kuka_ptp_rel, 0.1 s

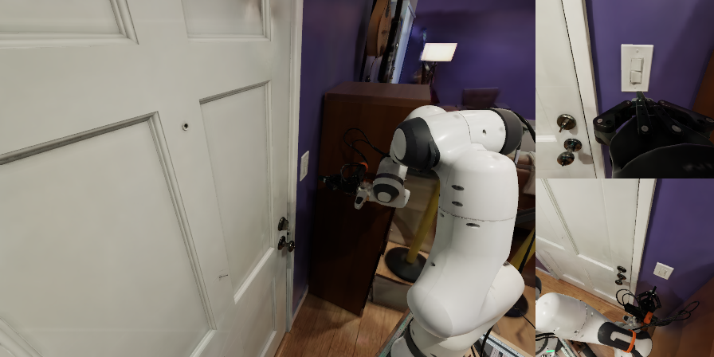R joints -18 16 -26 -134 117 98 32, 584 -247 65, 94 34 0, 34 -94 2, 0. Camera 20 498 609, 68 -53 -51, -63 -78 -3

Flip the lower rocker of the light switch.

PTP_REL {A1 -0.02, A2 0.03, A3 0.04, A4 0.05, A5 -0.03, A6 -0.01, A7 0.07}
GRIP(0.1)
